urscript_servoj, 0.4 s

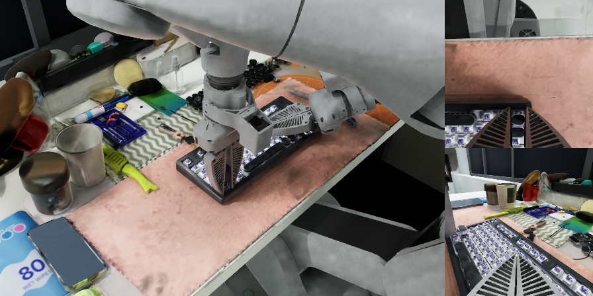R joints -93 -48 -24 -109 30 -6 26, 480 -8 38, 51 80 -33, 85 -53 1, 0. L joints -28 44 137 -113 11 -20 -53, 410 163 38, 0 0 -100, -7 100 0, 18. Camera -95 594 723, 57 -48 -67, -64 -77 0
servoj([-1.6200, -0.8371, -0.4238, -1.9063, 0.5165, -0.1011, 0.4587]) # right
rq_move(255) # right
servoj([-0.4903, 0.7605, 2.3908, -1.9707, 0.1879, -0.3569, -0.9238]) # left
rq_move(216) # left

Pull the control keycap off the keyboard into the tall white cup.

servoj([-1.6212, -0.8397, -0.4249, -1.9050, 0.5145, -0.1055, 0.4583]) # right
servoj([-0.5354, 0.7762, 2.3824, -1.9798, 0.1520, -0.3868, -0.9527]) # left
rq_move(228) # left
